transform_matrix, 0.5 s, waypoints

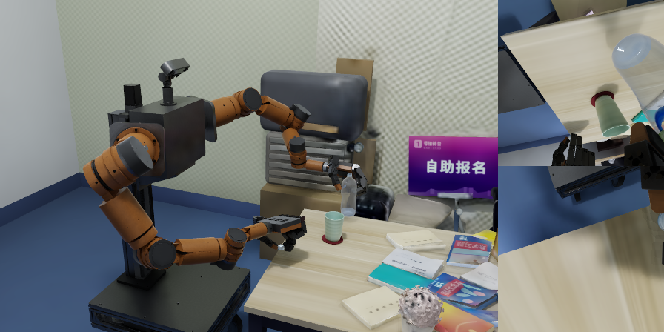R 568 -73 36, 1 0 -100, -86 -51 -1, 19, tips -94 -81 142, -93 -108 141, -59 -112 139, -37 -90 43, -19 -109 34. L 753 315 159, 5 -81 -59, 86 34 -38, 47, tips -91 66 155, -116 137 141, -88 151 140, -37 90 43, -19 109 35. Base. Head 0 49. Camera 1015 -1557 947, -35 87 -34, 93 37 0
right matrix: 0.508 -0.861 0.010 0.568 -0.861 -0.508 -0.002 -0.073 0.007 -0.008 -1.000 0.036; gripper: 0.019; thumb: -0.094 -0.081 0.142; index: -0.093 -0.108 0.141; middle: -0.059 -0.112 0.139; ring: -0.037 -0.090 0.043; little: -0.019 -0.109 0.034
left matrix: -0.507 0.860 0.054 0.753 0.487 0.338 -0.806 0.315 -0.712 -0.382 -0.590 0.159; gripper: 0.047; thumb: -0.091 0.066 0.155; index: -0.116 0.137 0.141; middle: -0.088 0.151 0.140; ring: -0.037 0.090 0.043; little: -0.019 0.109 0.035
base: 0.000 0.000 0.000
head: 0.000 0.850

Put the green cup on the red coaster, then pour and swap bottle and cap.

right matrix: 0.504 -0.863 0.000 0.566 -0.863 -0.504 0.002 -0.072 -0.002 -0.002 -1.000 0.034; gripper: 0.018
left matrix: -0.509 0.859 0.064 0.755 0.409 0.307 -0.859 0.325 -0.758 -0.411 -0.507 0.148; gripper: 0.044; thumb: -0.091 0.065 0.156; index: -0.116 0.136 0.141; little: -0.019 0.109 0.034
